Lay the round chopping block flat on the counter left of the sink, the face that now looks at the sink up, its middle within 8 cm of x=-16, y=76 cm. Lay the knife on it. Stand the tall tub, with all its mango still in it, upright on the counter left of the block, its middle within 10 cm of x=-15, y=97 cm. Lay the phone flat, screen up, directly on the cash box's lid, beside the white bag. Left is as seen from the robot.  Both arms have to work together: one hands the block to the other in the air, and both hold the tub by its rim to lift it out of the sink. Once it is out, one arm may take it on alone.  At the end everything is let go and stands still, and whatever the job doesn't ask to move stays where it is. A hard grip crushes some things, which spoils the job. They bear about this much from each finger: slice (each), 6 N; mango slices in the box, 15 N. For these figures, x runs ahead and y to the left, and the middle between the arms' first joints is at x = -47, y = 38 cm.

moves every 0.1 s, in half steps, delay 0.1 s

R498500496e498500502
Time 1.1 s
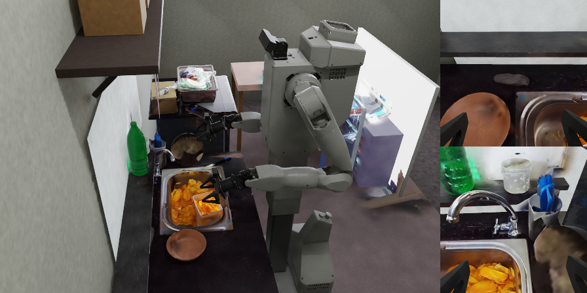C535 R470791698407534486486502599089e628785713 L484793577407534487487501599089e642785602

R492500483498498500500e490504503 L502504502
R486496466494496501500e481508508 L502504502
R478494447490496501500e470512515 L502504502
R474492432490494501500e459514519
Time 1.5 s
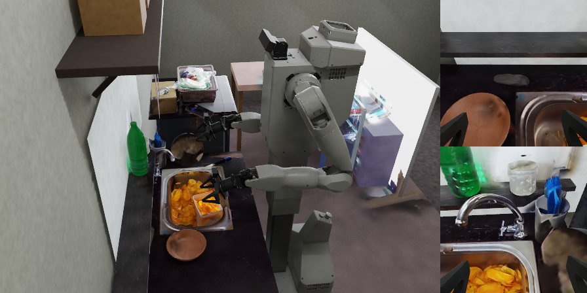C535 R469790693407533484485506599089e626786714 L484793577407534487487501599089e642785602

R471494420490492499500e451516524
R472494412488492497500e442516529
R477496405488490497500e438516533
R484500401491488495500e433514536
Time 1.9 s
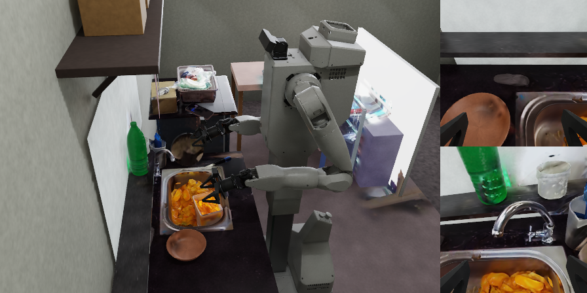C535 R465788675409533475480516597089e617789719 L484793577407534487487501599089e642785602

R490508400493488491500e429512538
R498516401497486490500e425510539
R503524408501486488500e423506541
R512534417504488486500e422502543
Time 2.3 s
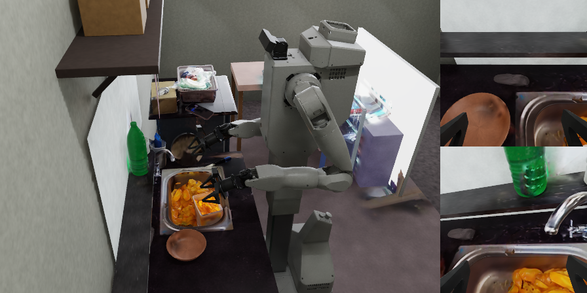C535 R465790653414538465472524593089e604791726 L484793577407534487487501599089e642785602

R519542428508488485500e422500545
R523548440510488483500e424496543
R526554455514490484500e428492542
R526558469518490486500e433490540
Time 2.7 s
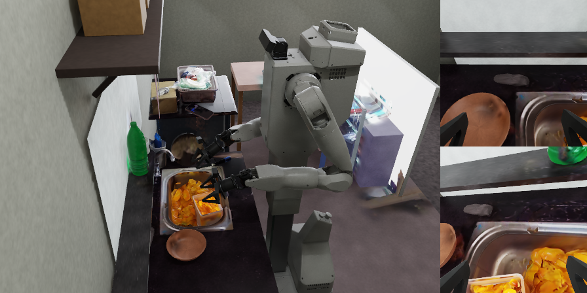C535 R472799637424550459467525591089e590791734 L484793577407534487487501599089e642785602

R528560481520490486500e437488539
R525560495520494486500e443486535
R522554503520496488500e450486532
R517548508517496490500e456486527
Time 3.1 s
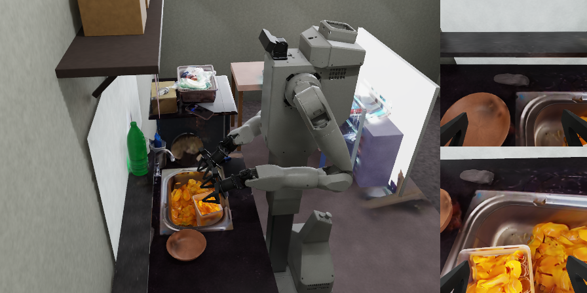C535 R480811632433563461464518592089e579788741 L484793577407534487487501599089e642785602

R513540512515496494500e467488522
R506532515513498495500e476490517
R501522510508500497500e485494510
R497510506e492498503
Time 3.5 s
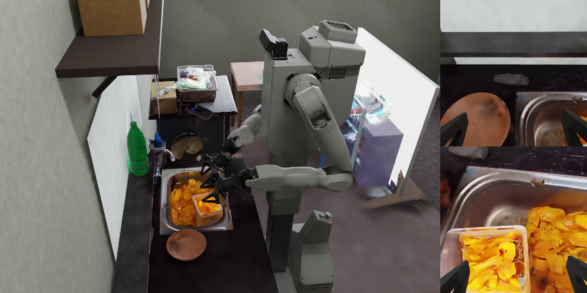C535 R484818634437570465463513592089e574786745 L484793577407534487487501599089e642785602

R496504503
R496504502
R496504502
R496504502
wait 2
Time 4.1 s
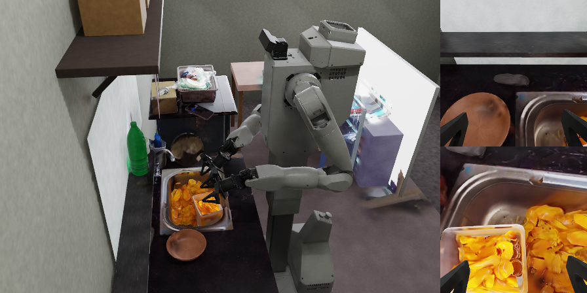C535 R484819634438570466463512592089e573786746 L484793577407534487487501599089e642785602

hold
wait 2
R500502500500500500460 L497506506498506498460
R500504500500500500460 L494512513499514494460
R500504500500500500460 L491518521497522492460
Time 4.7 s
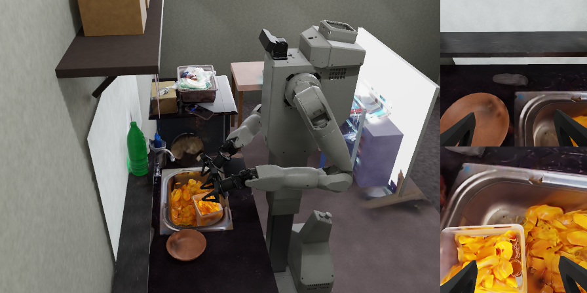C535 R484819634438570466463511592065e573786746 L484794578407535490489501599064e642785600

R500504500500500500475e532510482 L489522523495526489476
R500504500500500500491e539512479 L484524528495532487492
R508510497 L484526530493534487500
R515512492 L484526528493534487500
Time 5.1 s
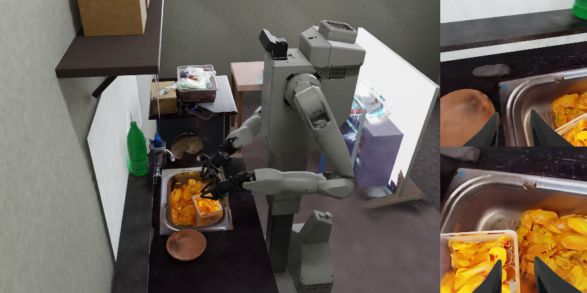C535 R482819635436570467464510593030e576788743 L483799584410543507510503599030e640785588

R504508500 L484526528493534487500
R502508500e526506485 L483524526493536487500
R502508500e530508482 L483524526493536487500
R506512499 L483522522491534489500
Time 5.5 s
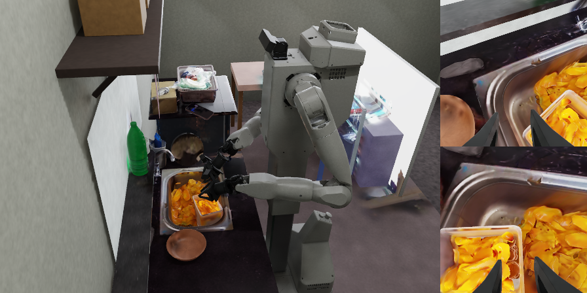C535 R482820635436570467463510592030e578788742 L481806592420553528535504594030e633784572

R511514493 L483520522491534489500
R502510498 L483520524493534487500
R502510500e517504490 L482518518493534487500
R502508500e522504488 L480516518491534489500
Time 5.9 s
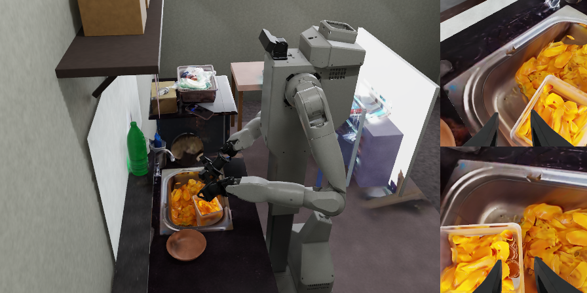C535 R483822635437570467463510592030e580789741 L480812599435561545558502582030e623782557

R506510499 L480516518491534489500
R504512498 L478514515491534489500
R502512500 L478512513493534489500
R500512500 L476510511493532489500
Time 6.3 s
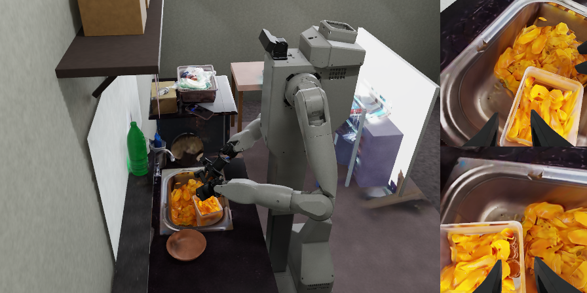C535 R483824635437571467463511592030e582789739 L479817605455569557577497564030e608779546

R500510500 L476510513491532489500
R500510500e515504490 L476518517493532491500
R502508498e517504490 L474520517495528493500
R506508497 L475518509495518495500
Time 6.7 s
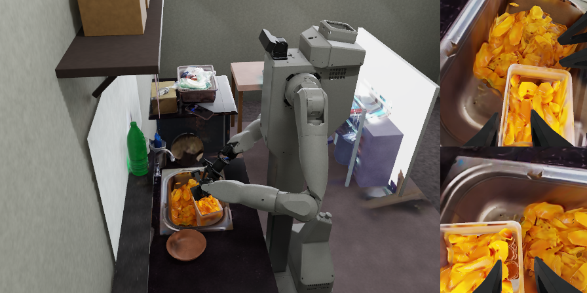C535 R483826635437570467463510592030e583790739 L478822611477574563589491544030e594776541

R502506500 L481514506496508500500
R502506502 L485516506
R502506500 L495518509500502500500
R500504500 L499518510
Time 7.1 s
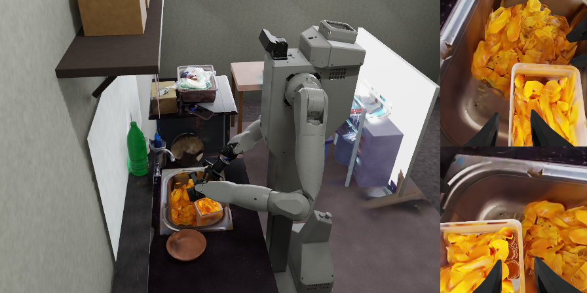C535 R483827634437570467463511592030e584790738 L475826611481576562592491539030e587776541

R500504500 L495512507500502500500
Re513502493 L491510505
R502502500e513502493 L491510507500502500500
R504504498 L493510507
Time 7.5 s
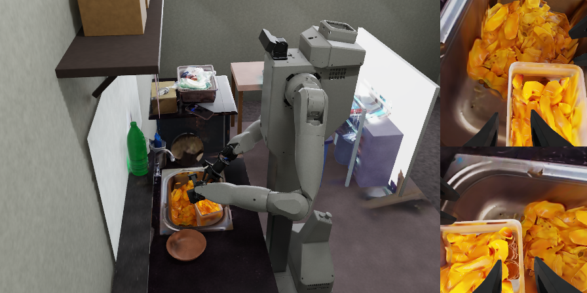C535 R483827634437570467463510592030e585790738 L475829613483576562592490538030e586776542

R502504500 L495506505
L496500503
L496498502
L496498502
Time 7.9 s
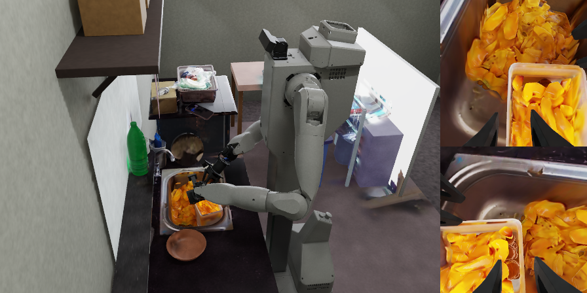C535 R483828634437570467463511592030e585790737 L475831613483576563592490538030e586777543

L496498500
L498498500
hold
hold
